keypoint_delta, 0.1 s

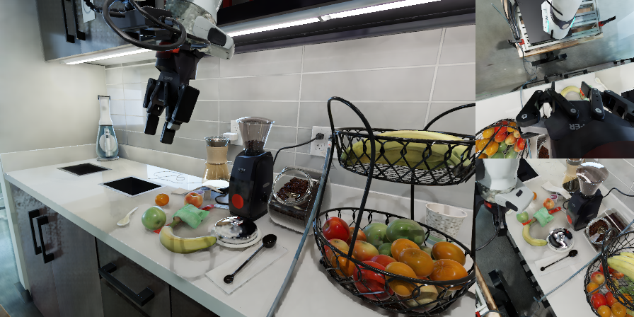R -146 54 427, -28 96 -8, -68 -14 72, 65. Camera 381, 1 22 98, 100 -3 0

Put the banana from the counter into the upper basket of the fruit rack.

R506535520482496501512501509
